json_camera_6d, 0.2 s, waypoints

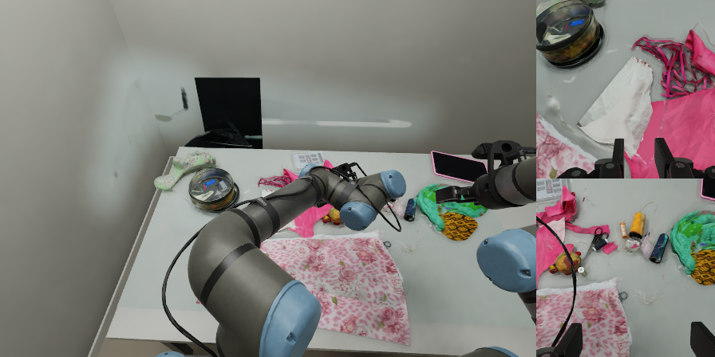R 471 56 677, 4 24 97, 100 4 -6, 88. L 165 76 952, -52 18 84, 79 -28 55, 28. Camera 961, 0 -66 -75
{"right": {"position": [0.471, 0.056, 0.677], "rotation": [0.052, -0.971, 0.235, 0.998, 0.040, -0.056], "gripper": 0.088}, "left": {"position": [0.165, 0.076, 0.952], "rotation": [-0.337, -0.942, -0.002, 0.787, -0.283, 0.548], "gripper": 0.028}}

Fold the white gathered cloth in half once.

{"done": true}
